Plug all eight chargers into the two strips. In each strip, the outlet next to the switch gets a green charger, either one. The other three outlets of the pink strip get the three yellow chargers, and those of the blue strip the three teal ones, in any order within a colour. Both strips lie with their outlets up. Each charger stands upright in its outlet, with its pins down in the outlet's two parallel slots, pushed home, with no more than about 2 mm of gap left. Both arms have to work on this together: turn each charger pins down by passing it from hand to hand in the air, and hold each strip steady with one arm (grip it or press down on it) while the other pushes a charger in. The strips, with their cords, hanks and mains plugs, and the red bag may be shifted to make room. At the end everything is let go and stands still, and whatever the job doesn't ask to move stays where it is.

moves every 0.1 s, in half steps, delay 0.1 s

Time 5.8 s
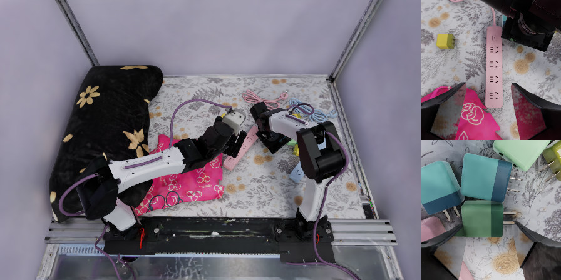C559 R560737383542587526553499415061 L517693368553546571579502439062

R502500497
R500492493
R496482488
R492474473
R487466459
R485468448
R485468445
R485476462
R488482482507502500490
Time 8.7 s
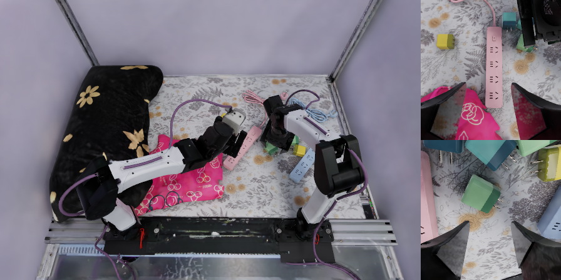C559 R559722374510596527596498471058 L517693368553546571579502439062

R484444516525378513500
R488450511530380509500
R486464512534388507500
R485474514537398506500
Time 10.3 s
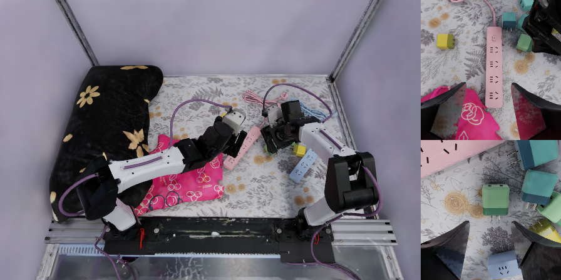C559 R559723375475589539585501552058 L517693368553546571579502439062

R495488504505498503500
R496494502
hold
hold
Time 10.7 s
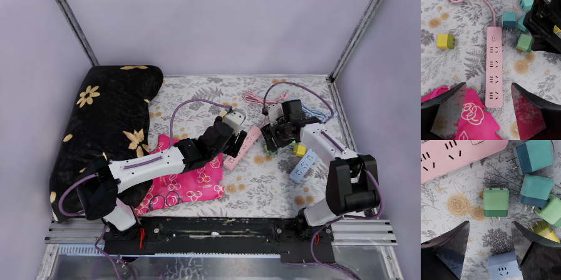C559 R558721376474587541585501553058 L517693368553546571579502439062

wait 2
R502506501
R503512502
R508528506500502500500
R513546506
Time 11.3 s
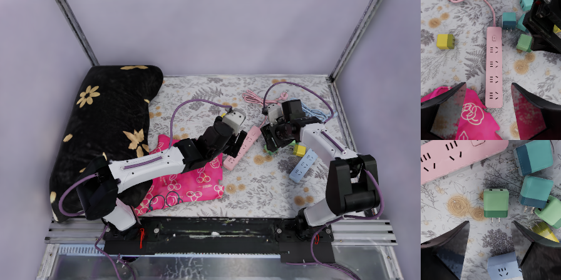C559 R558721376473587542585500553058 L517693368553546571579502439062

R514564508
R513576509
R507576507
R504568508
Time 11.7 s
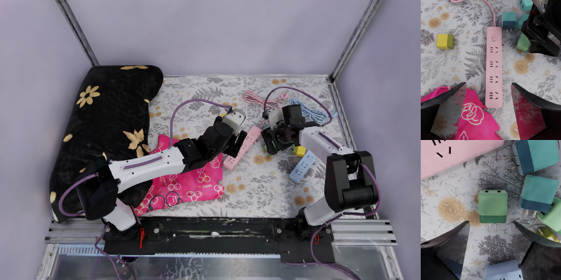C559 R560730376474587541585501552058 L517693368553546571579502439062

R503548510
R502536511
R503524510
R504520505
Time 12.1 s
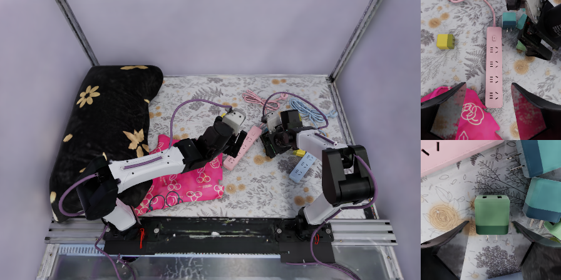C559 R559735377474587543585500553058 L517693368553546571579502439062

R504518501 L499500502495502497500
R504518498 L499498504492504494500
R503520495494502498500 L496494512479512488500
R505518493494502498500 L493488520469518481500
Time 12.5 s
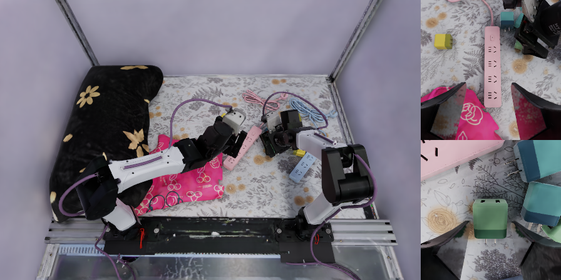C559 R559736378474587542585500552058 L517694369556548567578497437062

R503512495 L492482529455526473500
R502504497 L499472526445534467500
R502504497498502499460 L506470519437540461500
R502504497498502499460 L512486511431546459500
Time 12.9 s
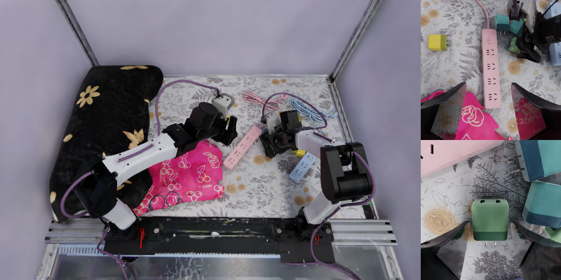C559 R560737378474587542585500552044 L513687379571548552569471434062

R502504497498502499460 L510504502425550460500
R502504494498502499460 L510508497424552459500
R502494494498502499460 L509498494427550458500
R502486494498502499460 L509486494432548455500
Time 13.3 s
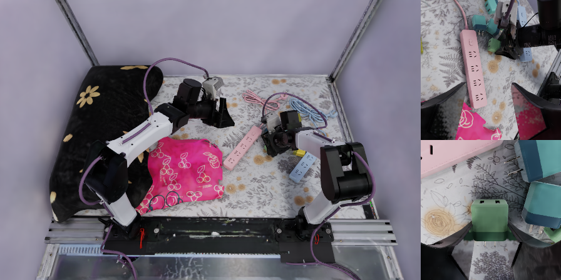C559 R560737378474587542585500552041 L512687384585545528551442437062

R501460496 L511484488441544462500
R501434496 L512484486451538466500
R485396497508504506490 L523490484467528477500
R467362509525506513490 L533494484477520484500
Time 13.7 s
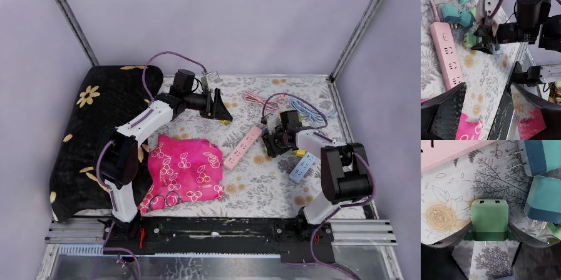C559 R560735375474589538585502552041 L513686385594534506532421447062

R436332521552510524490 L540498489488514489500
R407322525570512532490 L544504497493510493500
R391332524577514539490 L539506496493508495500
R393352520578516542490 L532506496495508497500
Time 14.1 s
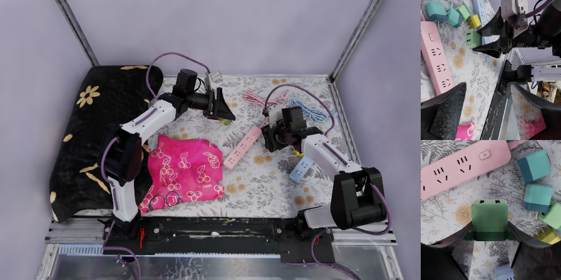C559 R550714375466572560587499550041 L517686384595531502528419449062

R418380526564518537490 L520506499494506498500
R440394534554518531490 L513504502497504498500
R466412535540516523490 L513506502496504499500
R481428531530512516490 L512508501496504499500
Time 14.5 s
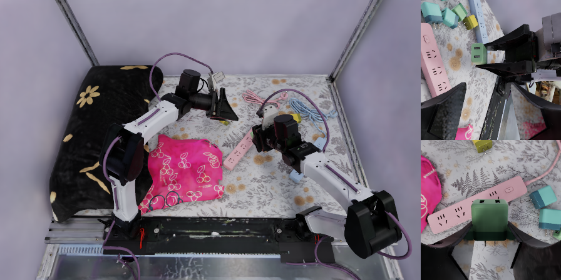C559 R539705376462554575589500545041 L518685384595530501527418449062

R490442522524508512490 L512510501496504499500
R491450516520506509490 L510510500496504499500
R489452512519502508490 L507506497
R490454510517502507490 L502500497
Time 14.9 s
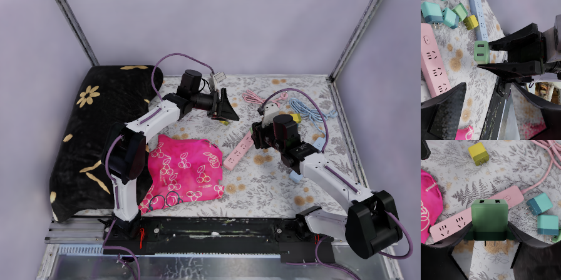C559 R539702378463549579591500542041 L520687384595531500527417450062

R489456509515500506490 L502494497
R493468507511500505490 L501494498
R495482507506500502490
R499490504
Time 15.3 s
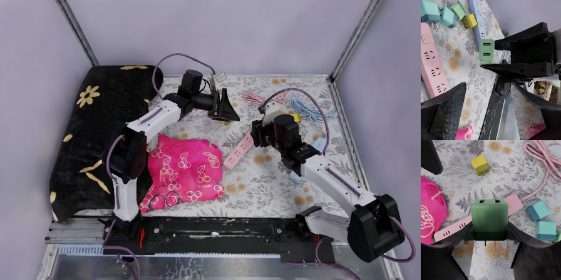C559 R538698379462544582591500542041 L520687384595530499526417450062

R500494503
R499494502
R499494502
R499494502
R499496502
R499494502
R499496502
hold
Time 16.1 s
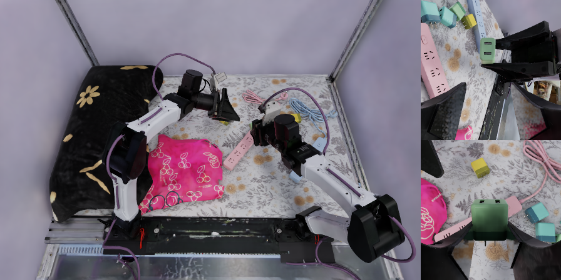C559 R538697379462543582591500542041 L520687384595530499525417450062

hold
R501506498
R501506498
R501506498
R501504498
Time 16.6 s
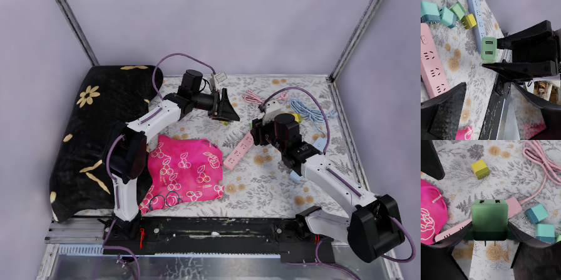C559 R538697379462543582591500542041 L520687384595530499525417450062

hold
hold
hold
hold
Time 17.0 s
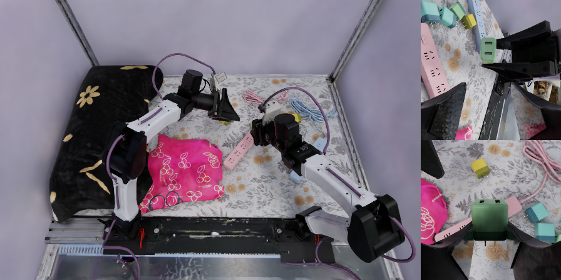C559 R538697379462544582591500542041 L520687384595530499525417450062

L504502501
L510504500
L527510497502502501500
L541516497
L559524500503502502500
L569532507
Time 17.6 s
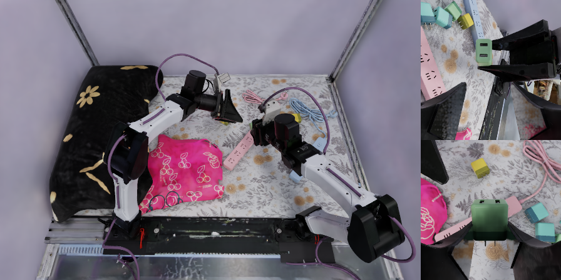C559 R538697379462544582591500542041 L526687381595529496523418448062

L571534510
L568532514502494501500
L555524516502492501480
L546518518502492501480
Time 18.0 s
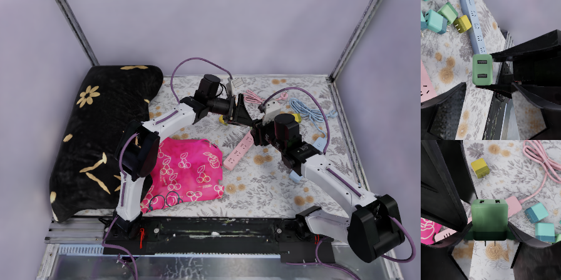C559 R538697379462544582591500542041 L535692381595530495523418448057

L530512516502492501486
L520510517502494501500
L510508514
L507508515
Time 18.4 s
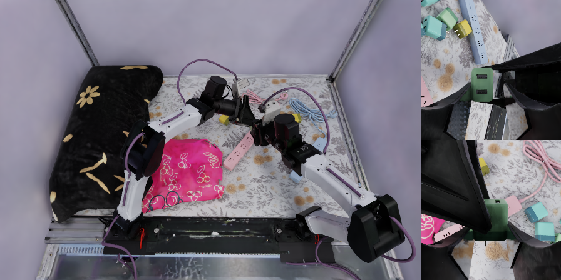C559 R538697379463544582591500542041 L539692381595530496523418447043

L505508513
L504508512
L503508510
L501506506
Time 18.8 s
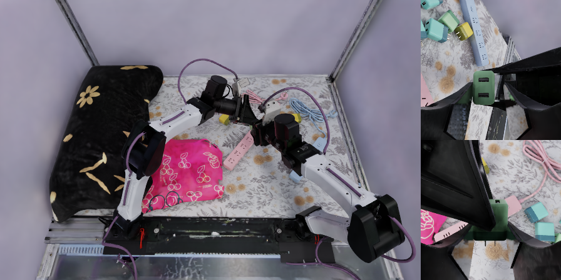C559 R538697379463544582591500542041 L539693382595530497525419447043

L500504503500498500460
L500500503500498500460
L500500500500500500470
L500498497498500499474
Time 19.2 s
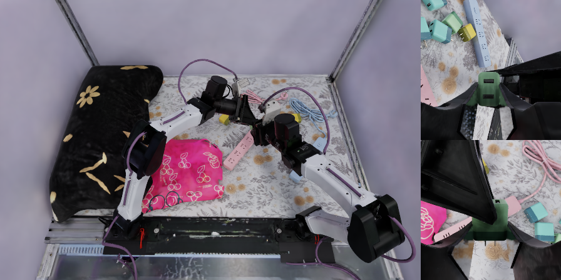C559 R538697379463544582591500542041 L539693383595531498525419447027

L500498497498500499474
L500498497498500499474
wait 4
R498502499499500502520
R498502499499500502520
R498502499499500502519
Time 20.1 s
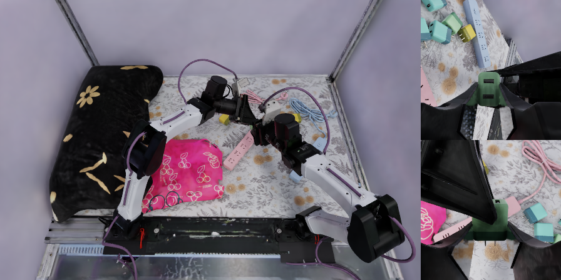C559 R538697379463543582591499542058 L540693383595530499525418448027

L498504496
L498506496
L498506496
L497504498
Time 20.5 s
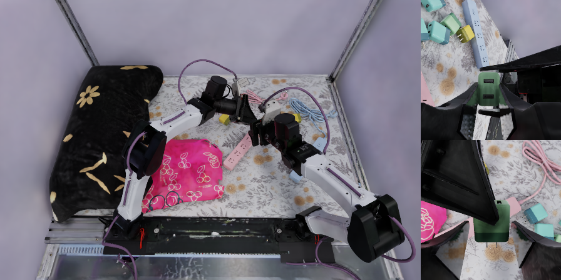C559 R538697379462543582591500542059 L540693383595530499525418449027

R506496487 L498504496
R513490475 L497504498
R526476445
R537464419
